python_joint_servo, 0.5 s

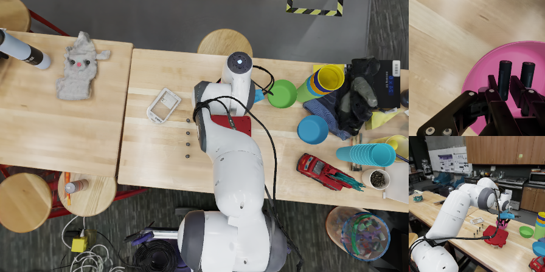R joints -10 40 4 -93 -4 133 -28, 688 -82 21, 0 0 -100, -40 92 0, 24. Camera 449 -3 963, 6 3 -100, -1 -100 -3
arm.servo_j([-0.183, 0.692, 0.073, -1.617, -0.064, 2.319, -0.497])
arm.gripper.move(0.024)

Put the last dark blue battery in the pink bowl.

arm.servo_j([-0.183, 0.621, 0.077, -1.610, -0.060, 2.246, -0.498])
